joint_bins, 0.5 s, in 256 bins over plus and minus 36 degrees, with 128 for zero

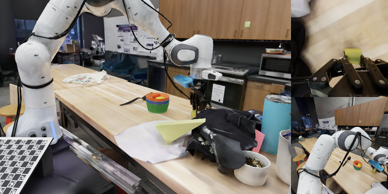R joints -28 33 -15 -101 12 134 -12, 500 -433 25, 0 1 -100, 59 80 0, 30. Camera -303 -841 344, 72 64 -27, 67 -74 1

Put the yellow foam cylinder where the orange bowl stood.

130 109 124 133 121 105 132 0
